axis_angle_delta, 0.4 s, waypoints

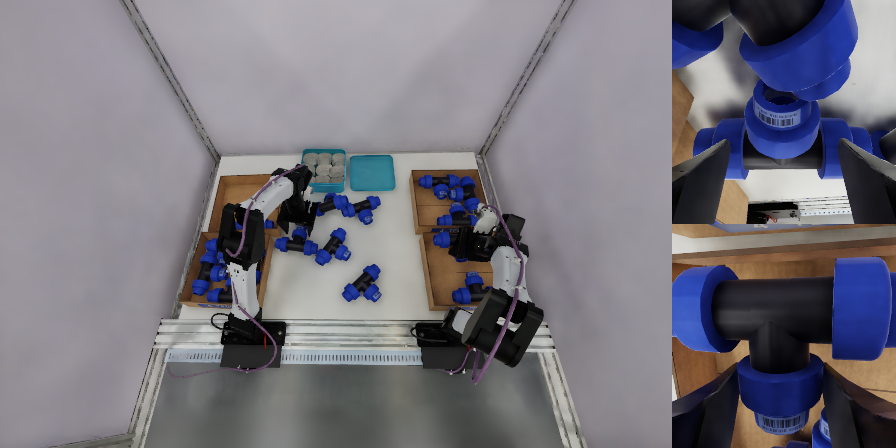R 245 -358 80, 55 22 -80, 0 -96 -27, 56. L 339 180 57, -2 0 -100, -16 -99 0, 76. Camera -159 -4 981, 49 5 -87, 1 -100 -5

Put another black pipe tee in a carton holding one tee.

right position: 0.4 -0.1 -4.3; rotation: -0.25 0.07 -0.97 0.5; gripper: 1.5
left position: -0.1 0.1 -3.3; rotation: 0.72 0.19 -0.66 0.7; gripper: 7.6
